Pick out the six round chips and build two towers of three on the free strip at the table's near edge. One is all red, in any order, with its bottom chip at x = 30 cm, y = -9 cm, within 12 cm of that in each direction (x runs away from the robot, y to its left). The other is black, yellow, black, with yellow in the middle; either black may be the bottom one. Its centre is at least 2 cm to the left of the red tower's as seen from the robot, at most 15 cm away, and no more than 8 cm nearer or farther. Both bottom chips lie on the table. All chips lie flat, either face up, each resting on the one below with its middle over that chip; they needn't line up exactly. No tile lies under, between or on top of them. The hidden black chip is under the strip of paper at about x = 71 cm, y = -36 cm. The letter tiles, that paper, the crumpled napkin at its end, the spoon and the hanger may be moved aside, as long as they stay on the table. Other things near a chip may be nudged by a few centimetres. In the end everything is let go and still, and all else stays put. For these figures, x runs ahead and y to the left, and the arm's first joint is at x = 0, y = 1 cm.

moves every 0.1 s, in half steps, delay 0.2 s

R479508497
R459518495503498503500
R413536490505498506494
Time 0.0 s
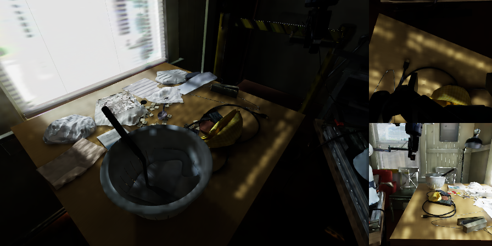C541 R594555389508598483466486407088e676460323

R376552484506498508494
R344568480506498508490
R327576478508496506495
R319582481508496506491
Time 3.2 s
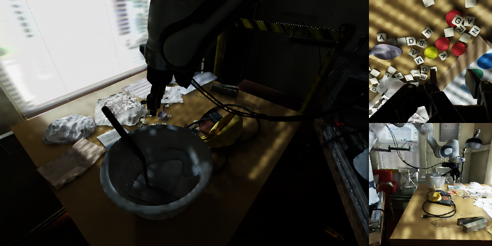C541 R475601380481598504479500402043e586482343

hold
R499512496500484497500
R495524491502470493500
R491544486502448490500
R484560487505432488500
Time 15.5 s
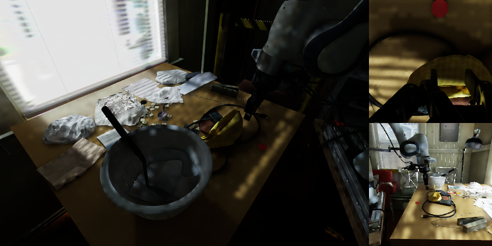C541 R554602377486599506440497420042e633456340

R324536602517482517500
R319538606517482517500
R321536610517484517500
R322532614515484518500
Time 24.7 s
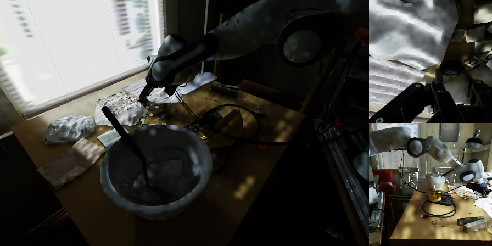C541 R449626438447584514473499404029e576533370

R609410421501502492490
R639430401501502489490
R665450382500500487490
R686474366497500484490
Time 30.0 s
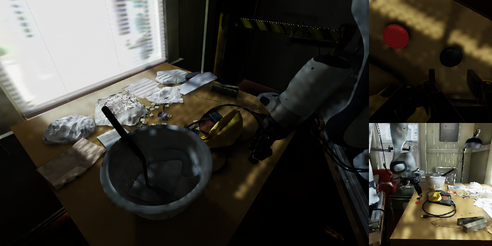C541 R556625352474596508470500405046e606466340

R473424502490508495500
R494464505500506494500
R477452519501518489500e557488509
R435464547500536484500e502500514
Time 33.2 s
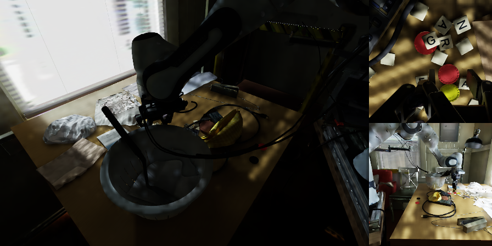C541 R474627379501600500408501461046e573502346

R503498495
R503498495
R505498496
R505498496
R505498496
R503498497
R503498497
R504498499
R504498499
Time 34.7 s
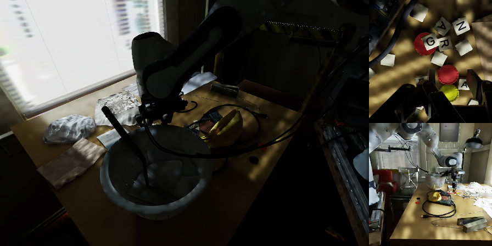C541 R475627378501600500408501461046e573502346

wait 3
R495514504
R494526505
R491530505
R491534505
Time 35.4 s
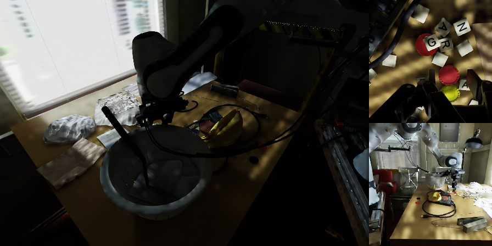C541 R475626378501600500408501461046e574502346

R488534505
R487534506
R488528505
R488522505
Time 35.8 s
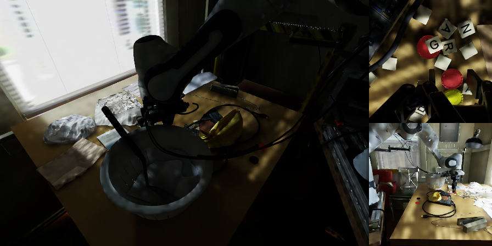C541 R476629378501600499408501461046e573503346

R488518505
R488514505
R488514505
R488514505
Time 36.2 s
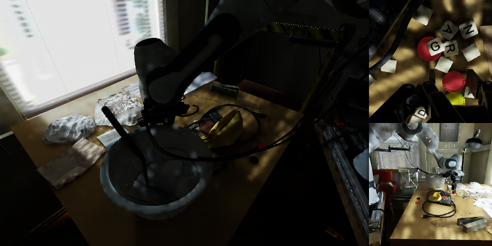C541 R476631378501600500408501461046e573504346

R488514505
R488512505
R490510503
R488506502
R491502502
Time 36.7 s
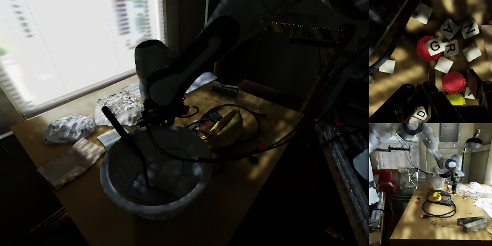C541 R476632378501600500408501460046e573504346

R496502501
hold
hold
R504502499
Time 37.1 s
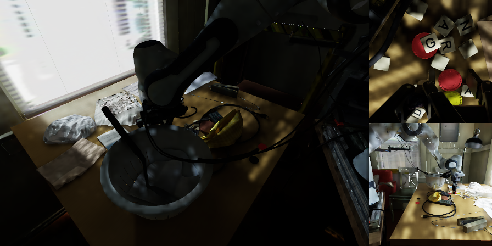C541 R474632379500600500408500460046e572505347

R504502499
R504502499
R504502499
R504502499
R504502499
R504502499
R504502499499500498460
R504500499499500498460
R504500499500500500460
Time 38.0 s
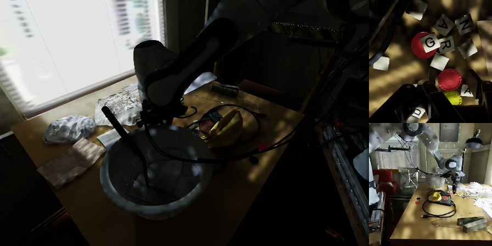C541 R474632379500600500408500460044e572505347

R506496498500500500468
R506496498500500500471
R505496496500500500471
R505496496500500500471
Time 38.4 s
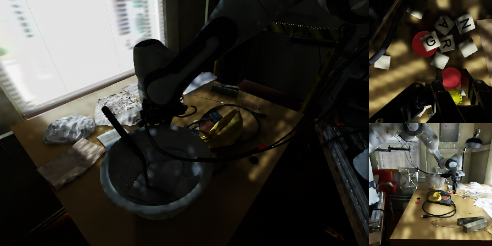C541 R474631379500600500408500460030e572505347

R506496498
R506496498
R505496496
R505496496
R506496498
R506496498
R506496498
R506496498
R505496496
R503496497
R503496497
R502496499
hold
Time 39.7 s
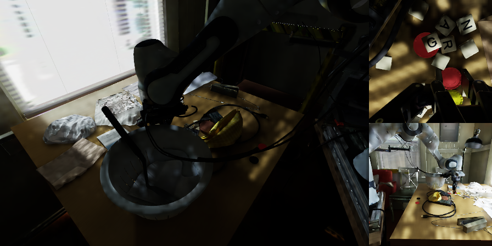C541 R475631379500600500408500460030e572505347

R497496500
R496496501
R496496501
R494496502
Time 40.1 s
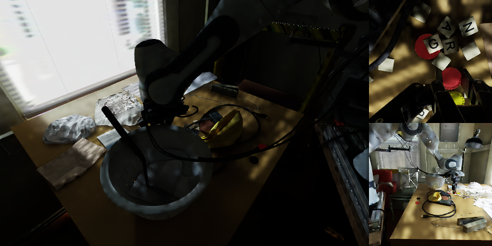C541 R475631379501600500408500461030e573504347

R496474501
R496452501
R508418501500496500490
R524390501502492499490
R573378493502486496490
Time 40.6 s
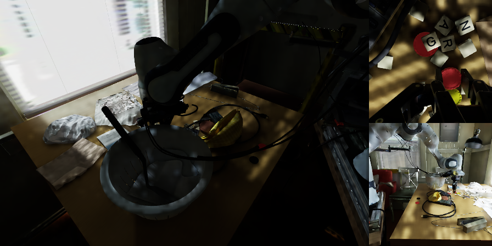C541 R474629379499600500408499460030e574502346

R617372490500482494490
R666402483502478493490
R699430478502476493490
R718456476503474495490
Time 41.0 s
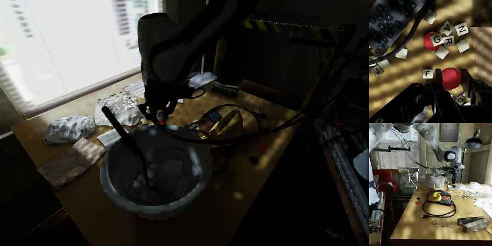C541 R480613378498600499411498454030e581489345

R722472475503474497490
R721474476503476500490
R716472477504476502490
R712468478504476502490
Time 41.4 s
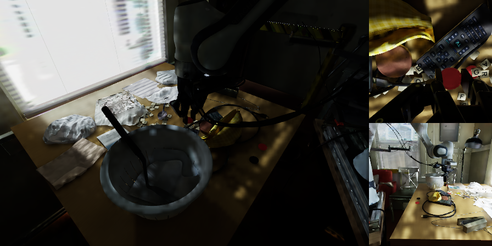C541 R508607373501600498417500444030e598472342

R706466477503476503490
R701470477503474503490
R698474480504472505490
R673510485504480505490
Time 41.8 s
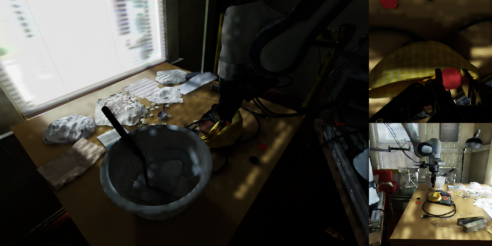C541 R539606368502600498425501434030e617460340

R649546487502486506490
R601574496502494506490
R565590505503496503490
R530582514
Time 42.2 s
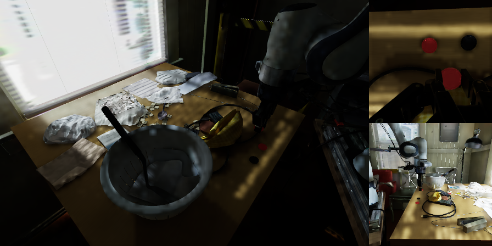C541 R566610363501600499431500427030e633456337

R510574521
R497562524
R490552522
R484544519
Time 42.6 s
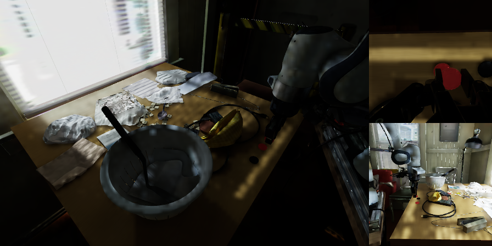C541 R575620362500600499432499426030e626457340

R480540520
R476528521
R476520521
R473514520
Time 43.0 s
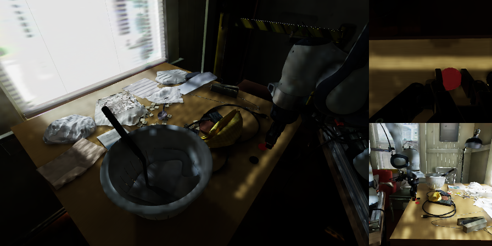C541 R577626362501600499433500426030e619460341

R473510520
R474508519
R474506519
R479508515
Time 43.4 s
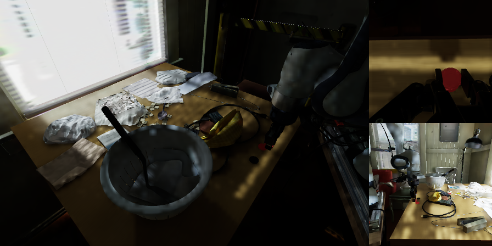C541 R577627362501600500433500426030e616461342

R485506510
R494506505
hold
hold
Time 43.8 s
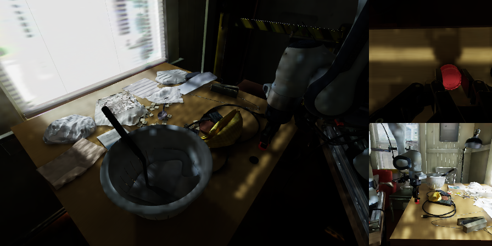C541 R574628365500600500432500426030e615462343

R503496497
R502496499
R502496499
R502496499
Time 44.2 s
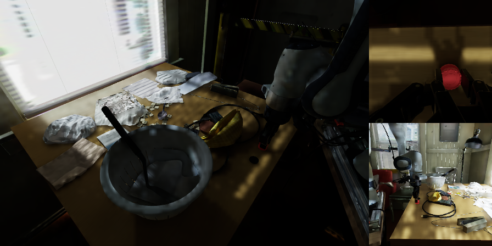C541 R573628365501600500432500426030e614462344

R502496499
R502496499
R502496499
R502496499
R502496499501500502514
R502496499501500502510
R502476499501500502510
R500456497
R492422499500496500500
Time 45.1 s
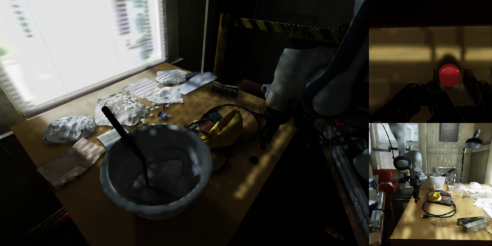C541 R573628365500600500432500426039e615462343

R482392497499494498500
R449370501499492498500
R420356508500490500500
R379390521500486500500
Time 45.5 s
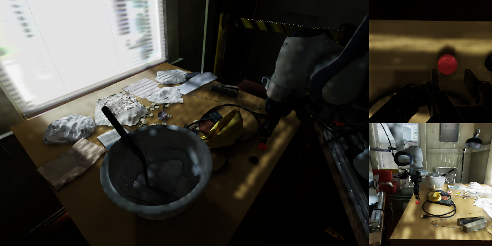C541 R571619366500600500436500424040e624458340

R350432530502482499500
R332480537500478494500
R323518542501478492500
R314540547501480489500
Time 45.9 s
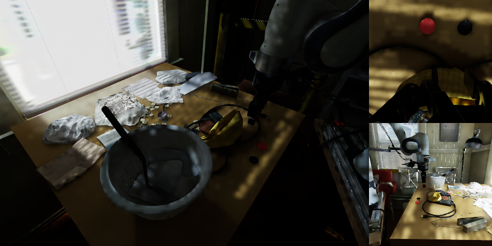C541 R555600368496600500442498419040e635456337

R309552549502480487500
R304554548502480487500
R302552547501478489500
R300550546499478490500
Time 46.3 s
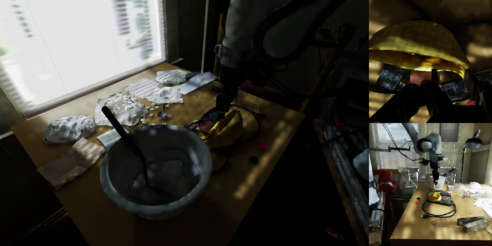C541 R530600373496600500450498413040e617460339

R300548549501480492500
R303554552501478492500
R306564552501476492500
R327588547499484493500
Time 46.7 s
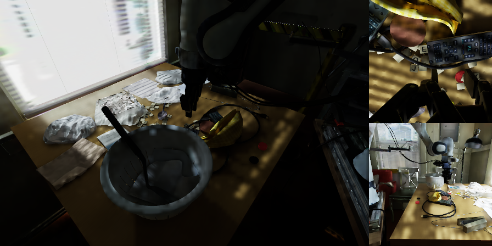C541 R503602378497600500460499408040e597472342

R346612541499490493500
R382624531500496494500
R410626524500498494500
R438604516
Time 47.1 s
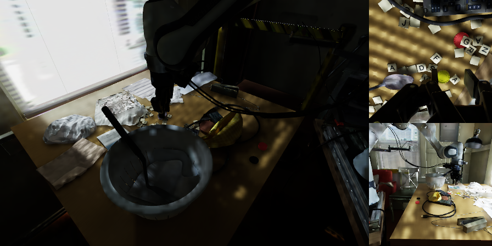C541 R480609384498600500467499405040e582489346

R455580512
R470552507
R480532504
R487522500
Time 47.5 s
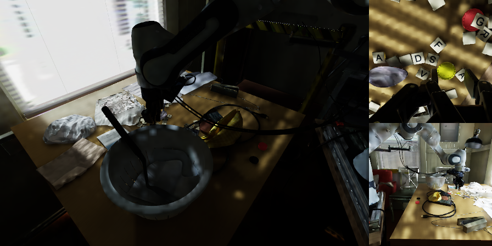C541 R472622386498600500468500405040e574503349

R493520498
R497520497
R497522497
R497518500
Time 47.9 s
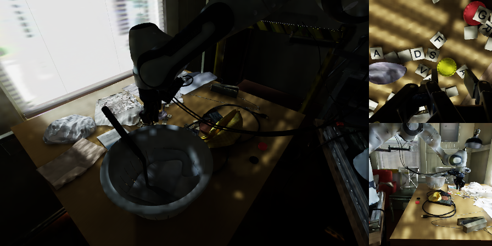C541 R470623387499600500468500405040e573506349

R498510501
hold
R500496503
R501494502
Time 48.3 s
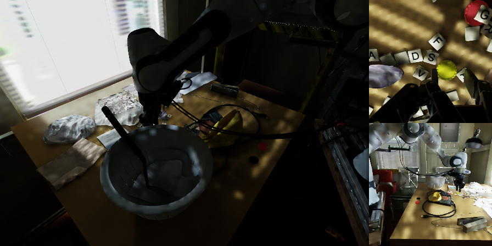C541 R470626386500600500469500405040e572509349

R503494500
R504496499
R504498499
R504498499
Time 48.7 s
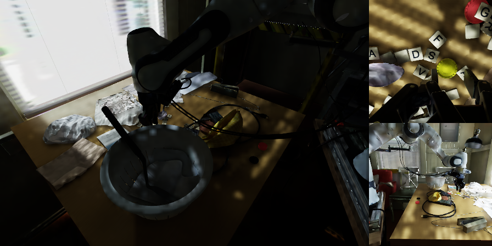C541 R469626387500600500468500405040e571509350

R504498499
R504498499
R504498499
R503510500
R503522500
R503526500
R501530502
R498530504
R495528504
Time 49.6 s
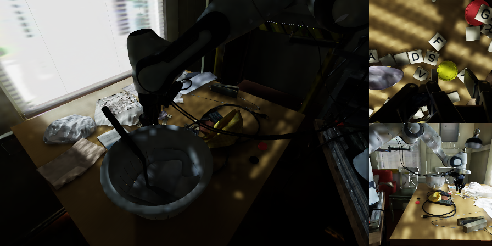C541 R470627386501600500468500405040e571510350

R494524505
R491518505
R491514505
R488512505
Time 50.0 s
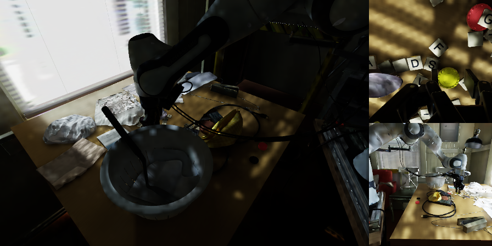C541 R471630386502600499468500405040e571511350

R488510505
R488510505
R490510506
R490510506
R494508505
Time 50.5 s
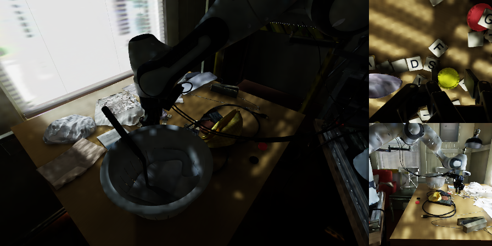C541 R471630386502600499468500405040e571511350

R495506504
R497504503
R498504501
R498504501
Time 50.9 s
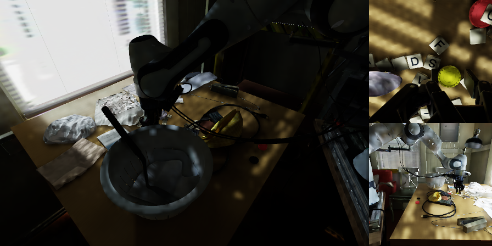C541 R470631387500600500468500405040e571511350

R498504501
R498504501
R498504501
R500504500
R500504500
R500504500
R500504500
R502504499
R502504499
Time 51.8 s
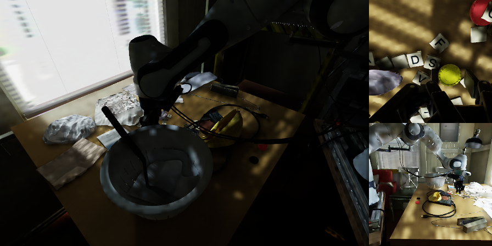C541 R470631387500600500468500405040e571512350

R502504499
R502500499500500500460
R502498499500500500460
R504498499499500498464
R507498502500500497471
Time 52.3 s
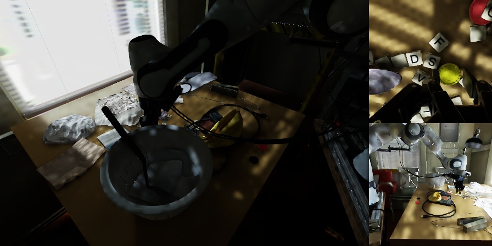C541 R469631387500600500468500405033e571512350

R507498502500500497471
R507498502500500497471
R507498502
R507498502
R507498502
R507498502
R507498502
R507498502
R507498502
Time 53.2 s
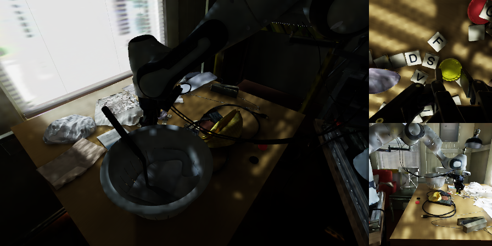C541 R469631386500600500468500405029e571512350

R504498502
hold
hold
hold
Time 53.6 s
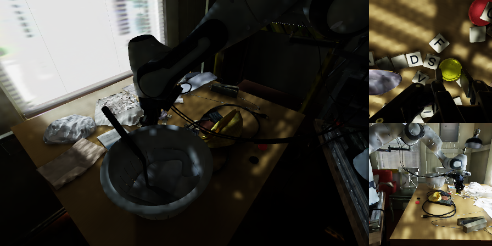C541 R470631387501600500468500405029e571512350

hold
R500476500
R500456500
R510420494501502502490
R518386487500506503490
R561366470500514503490
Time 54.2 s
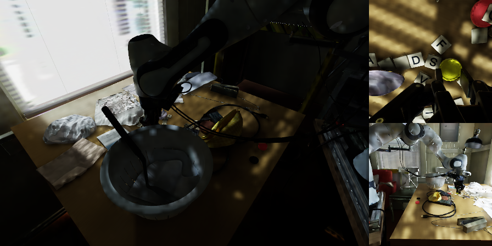C541 R471630387501600500468501405029e571511350

R606360452498520501490
R654390435498522501490
R687422423500524503490
R707448414500524503490
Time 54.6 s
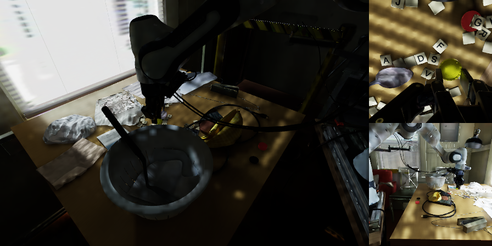C541 R476616387502600500462501408029e576499348

R716462409501522504490
R715462404500522506490
R710456404501524507490
R704450401499524508490
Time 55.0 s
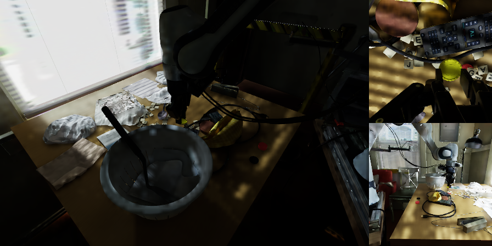C541 R501611378504600500451502413029e590478342

R698446400501524510490
R696452400501524510490
R693458400499526511490
R671496408499520511490
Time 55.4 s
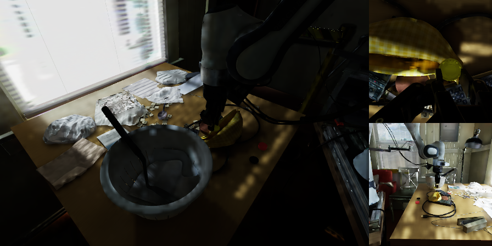C541 R528609367506600501441504419029e608465338

R649532419499514514490
R607562438498508513490
R572580455499504511490
R538572471499502508490
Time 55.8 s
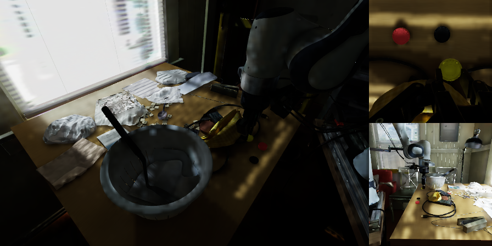C541 R553610355504600500433503425029e623458336

R517562480501502507490
R504550486501498507490
R501540489501498507490
R499532490500496506490
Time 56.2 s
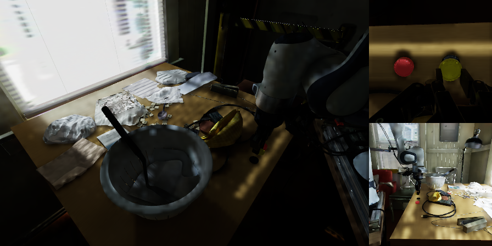C541 R561621352503600500431502427029e618460336

R498526494500496506490
R494514500501498507490
R491506502499498508490
R490498503499498508490
